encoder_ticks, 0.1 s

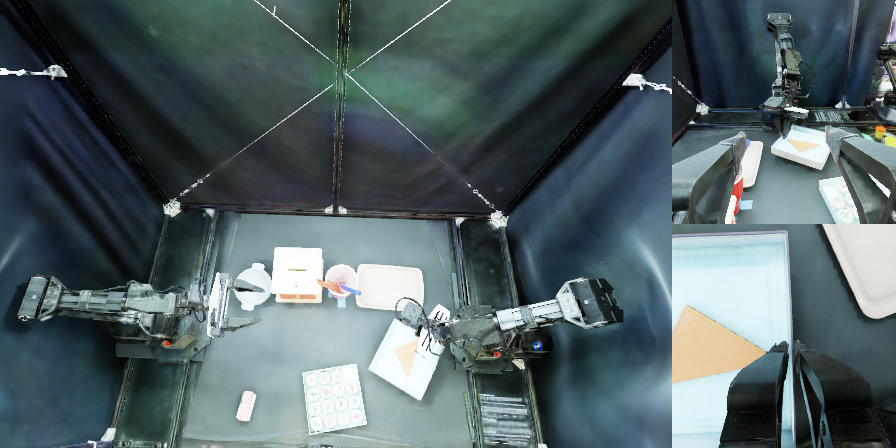R joints 8 -31 65 -17 41 49, 6 -268 54, 15 26 -95, 88 -48 1, 2. L joints 2 -56 67 3 -18 -4, 9 171 322, 2 -99 11, -100 -1 3, 61. Camera -209 -6 1229, 44 0 -90, 3 -100 2
2136,1701,2789,1858,2514,2609,2,2070,1416,2808,2082,1838,1997,61

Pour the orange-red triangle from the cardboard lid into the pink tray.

2132,1698,2783,1858,2516,2610,0,2070,1416,2808,2082,1838,1997,61
